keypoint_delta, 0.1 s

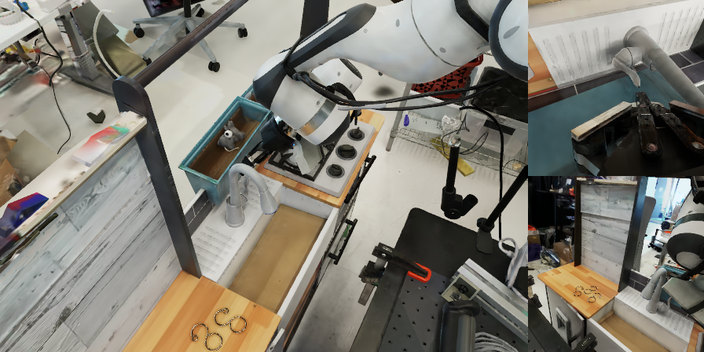R -48 710 624, -60 80 -4, -44 -38 -82, 0. Camera 834, 0 76 65, 100 0 0

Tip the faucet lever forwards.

R499513500500499500500499500
